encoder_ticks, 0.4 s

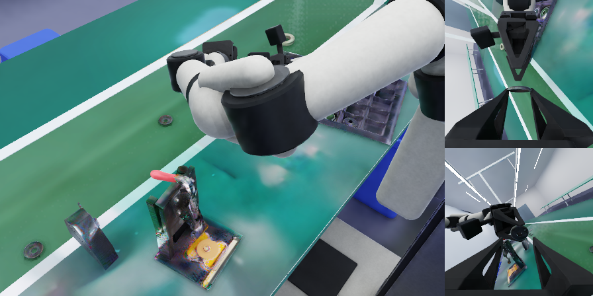R joints -26 47 -68 -106 81 -28 -41, 405 41 226, 37 86 35, 81 -11 -58, 55. L joints -61 66 -71 -105 -15 -32 -21, 422 81 237, 23 -74 -63, -46 49 -74, 39. Camera -41 650 762, 44 -52 -73, -76 -65 0
1752,2585,1272,847,2974,1727,1580,55,1352,2794,1240,850,1881,1680,1812,39

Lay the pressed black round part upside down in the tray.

1744,2549,1278,869,2964,1740,1598,56,1353,2793,1241,850,1882,1679,1810,28
